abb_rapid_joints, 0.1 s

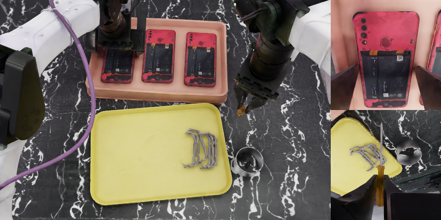R joints 22 103 92 -78 3 55, 285 -166 143, 4 -4 -100, -54 -84 1, 10. L joints -23 136 117 -48 -8 -20, 492 113 37, 41 -1 -91, -3 -100 0, 90. Camera -6 -7 710, 44 0 -90, 1 -100 0
T_ROB_R: MoveAbsJ [22.3,102.6,92.3,-78.2,2.9,55.0], vmax, fine, tool0;
T_ROB_R: g_MoveTo 10.4;
T_ROB_L: MoveAbsJ [-22.9,136.1,117.3,-48.2,-8.2,-19.7], vmax, fine, tool0;
T_ROB_L: g_MoveTo 89.5;

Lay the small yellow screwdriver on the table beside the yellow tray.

T_ROB_R: MoveAbsJ [31.3,101.8,90.6,-73.3,9.4,59.2], vmax, fine, tool0;
T_ROB_R: g_MoveTo 0.0;
T_ROB_L: MoveAbsJ [-22.9,136.7,121.6,-52.8,-8.4,-19.6], vmax, fine, tool0;
T_ROB_L: g_MoveTo 90.2;
